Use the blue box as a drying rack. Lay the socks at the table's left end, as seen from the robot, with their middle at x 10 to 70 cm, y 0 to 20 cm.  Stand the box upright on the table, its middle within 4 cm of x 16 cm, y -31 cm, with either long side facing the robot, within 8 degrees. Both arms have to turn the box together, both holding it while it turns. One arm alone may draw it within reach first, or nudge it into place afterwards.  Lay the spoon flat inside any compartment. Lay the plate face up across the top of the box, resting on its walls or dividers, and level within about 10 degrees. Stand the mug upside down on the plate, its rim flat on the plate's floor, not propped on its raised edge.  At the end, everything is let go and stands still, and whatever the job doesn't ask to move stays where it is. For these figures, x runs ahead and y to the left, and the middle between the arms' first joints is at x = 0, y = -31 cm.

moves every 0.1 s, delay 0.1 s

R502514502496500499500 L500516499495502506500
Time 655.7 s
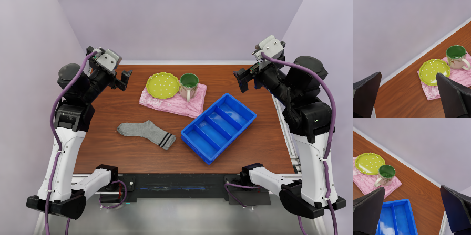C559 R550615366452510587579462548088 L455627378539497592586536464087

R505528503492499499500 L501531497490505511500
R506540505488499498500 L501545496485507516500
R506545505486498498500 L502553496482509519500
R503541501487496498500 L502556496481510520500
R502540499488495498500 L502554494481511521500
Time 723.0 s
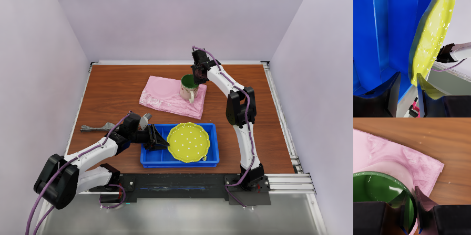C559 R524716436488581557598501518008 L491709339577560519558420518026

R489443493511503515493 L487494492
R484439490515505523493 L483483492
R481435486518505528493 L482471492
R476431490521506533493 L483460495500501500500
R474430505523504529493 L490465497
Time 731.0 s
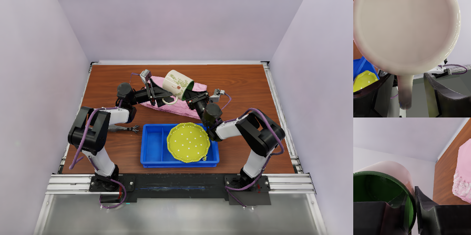C559 R509680398464485592511597520008 L495673381596499527502401489047

hold
hold
hold
hold
L500501500500500500460
L500500500500500500460
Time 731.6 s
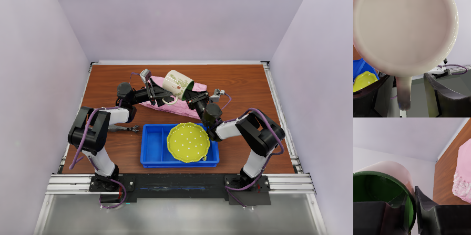C559 R509680398464485592511597521008 L495673382596498527502401488042

L500500500500500500464
L499499499499500499488
L499499499499500499488
L499499499499500499488
hold
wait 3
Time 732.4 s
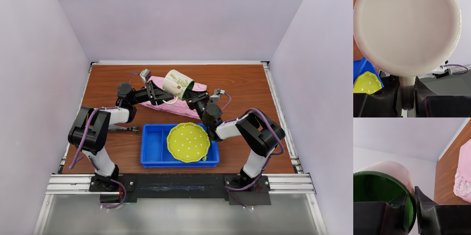C559 R509679398464484592510597521008 L495673382596498527502401488013

R500501500500500499523
R500502500500500500523
R500502500500500499521
R499511502497500497500
R499512502496500497500 L500500498503500501490
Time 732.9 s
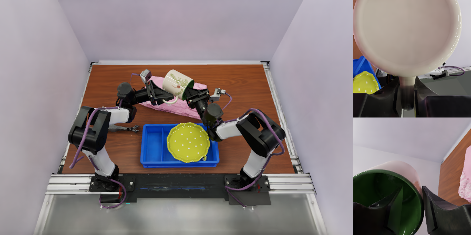C559 R510676398464480591508597524031 L495673382596498527501400492013

R499512502496500497500 L500500498504500501490
R498512501496500497500 L500500498503500501490
R498511501497500497500 L500500499503500501490
R499510501497500498500 L500499499503501500490
R505509497497501498500 L500498499
R511509492498501498500 L500498499
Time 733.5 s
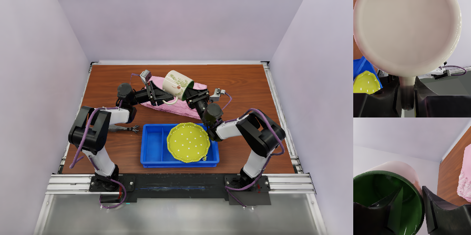C559 R509677398464481591509597523031 L495674382596499528501400491013

R516510486498500498500 L500498499
R520510482 L500497500
R521510482 L502499493506499506490
R520510483 L503501485511499512490
R519510483 L504502477514499518490
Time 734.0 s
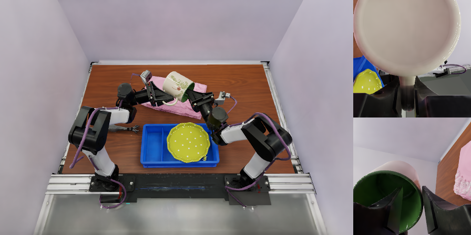C559 R515678393465482592510597522031 L495675381597501526504401489013

R520504483 L504501471517499521490
R525502484 L504502469518499523490
R527507485 L505508469517499524490
R531509489496499499500 L504511470516499525490
R537507495496501499500 L504511469515501525490
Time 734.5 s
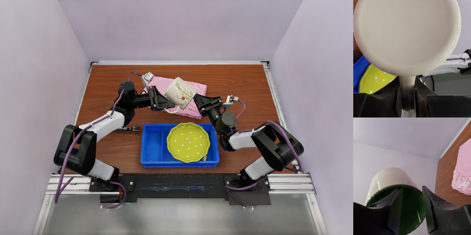C559 R523677387462480590509596525031 L498676370593518531528409470013

R541506499496503500500 L503509467515502525490
R537510496495500499500 L504505464515504524490
R529523493491496497500 L504495468519503522490
R525529493488494496500 L503486474522502520490
R525529493488494496500 L503481477524501519490
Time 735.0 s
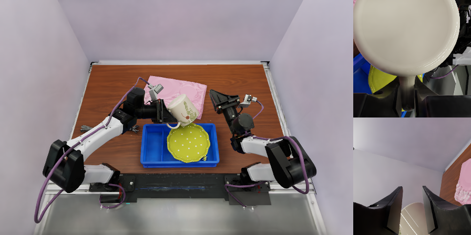C559 R541669386470472591508595531031 L501687356584546531555427460013

R524530493487494496500 L503480479524501519490
R512533494487493497500 L503480481524500518490
R501535496486493497500 L503480482523499518490
R492537497486493498500 L502480483523498517490
R491536498486495498500 L502478484523498516490
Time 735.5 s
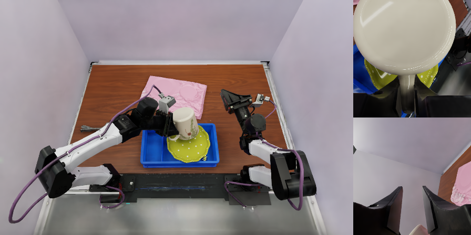C559 R551667385469472591510594532031 L503691343569562537569457443013

R494534499487497499500 L502477486523497515490
R496532500488497499500 L503475487523496514490
R496528500489498499500 L504480489523495513490
R496520501492498499500 L505488491522494513490
R498512501495499500500 L504500499517493509490
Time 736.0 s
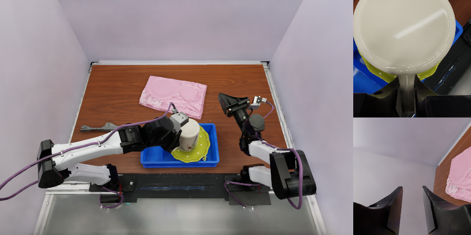C559 R550674385465481592510597524031 L504693330555569547572490431013

R499505501 L501507507512492505490
L500506512509491500490
R500498500 L500506514507491497490
R500497500 L504504512506493495490
R500497500 L504505509504494495490
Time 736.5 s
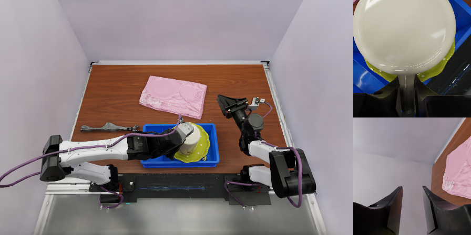C559 R549677385465485592510598520031 L504699329548569555573504431013

R500497500 L502506507503495497490
R501497500 L500505505502496498490
R501497500 L499507504501496499490
R501497500 L498509503501496500490
R501497500 L497511503501496500490
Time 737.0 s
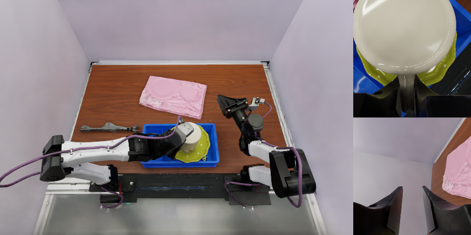C559 R549677385464485592510598520031 L506700330549565557574503433013

R501497500 L497510502501496501490
R501497500 L496509502500497501490
R501497500 L495508501500497502490
R501498500 L495507501500497502490
L495507501500497502490
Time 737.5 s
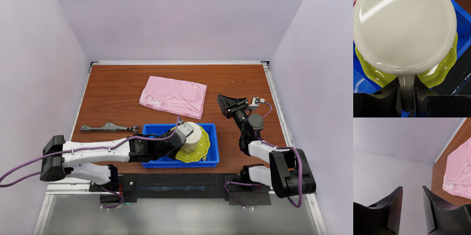C559 R549676385464484592509597521031 L506701331550564558574503433013

L495507501500497502490
L495507501500497502490
L495506501500497502490
L496505501499498502490
L496504501
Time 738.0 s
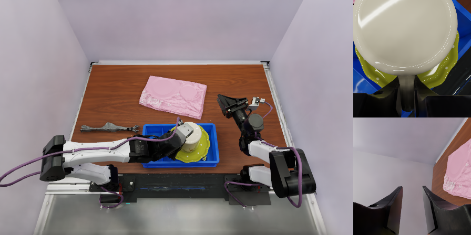C559 R549676385464483592509597521031 L506702331550564559575503434013

L496504501
L496504500
L496504500
L497503500
L497503500
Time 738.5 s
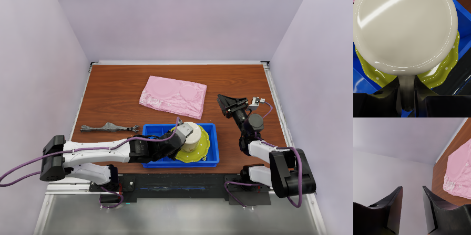C559 R549676385464483592509597521031 L506702331549564559576502434013

L497503499
L497503499
L497503499
L497503499
L497503499
L497503500
L497503499
L497503500
L498503499
L498503500500500502533
L498502500500500502533
L499502499500500501530
L506493500501501496500
L510489501501501493500
L510489501501501493500
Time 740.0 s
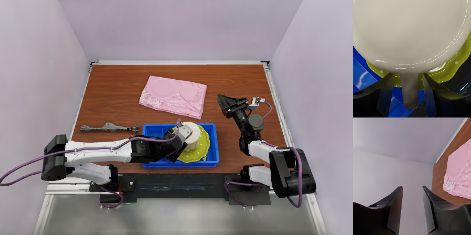C559 R549676385464483592509597521031 L503706330543569559576508435044

L510489501501501493500
L509490500501501494500
L506492500501501495500
L497486493500501497500
L488481486
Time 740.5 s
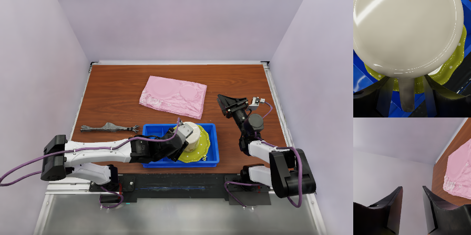C559 R549676385464483592509597521031 L505703331547565559576505435044

L481478480
L476476477
L475470479499498503500
L474465482499497504500
L474457484500496505500
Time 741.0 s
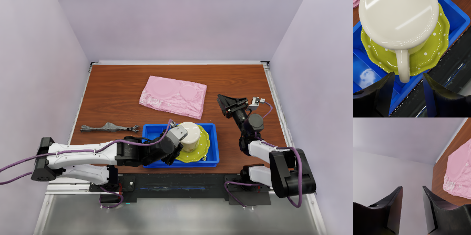C559 R549676385464483592509597521031 L501693324552563558574501433044

L474452486500496505500
L477468492500496506500
L480487498500496507500
L483506501500496509500
L487510501500497508500
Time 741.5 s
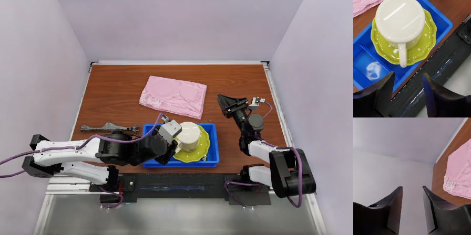C559 R549676385464483592509597521031 L497677319553562559575499433044

L491506501500498506500
L493505500500498505500
L495504500500499504500
L498502500
hold
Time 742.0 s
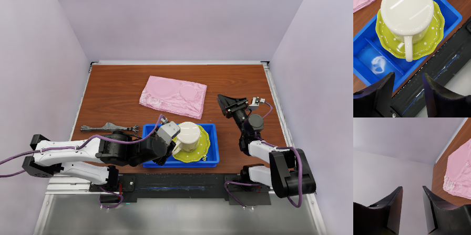C559 R549676385464483592509597521031 L494679320548565559576503435044

L502498500
L502498500
L501498500
hold
hold
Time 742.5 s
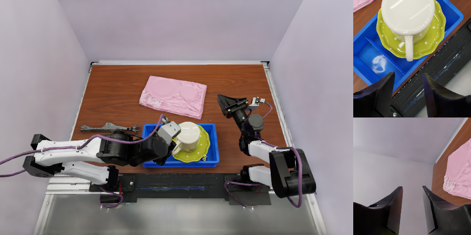C559 R549676385464483592509597521031 L494679320547565559576504435044

hold
hold
hold
hold
hold
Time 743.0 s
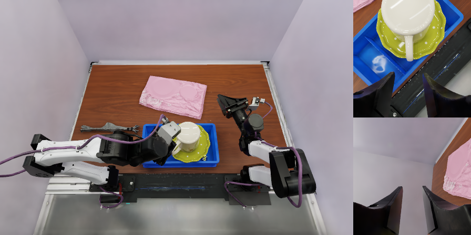C559 R549676385464483592509597521031 L494679320547565559576504435044

hold
hold
hold
hold
hold
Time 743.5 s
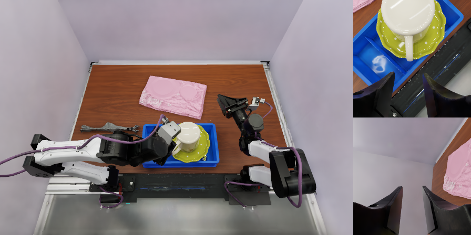C559 R549676385464483592509597521031 L494679320547565559576504435044

done
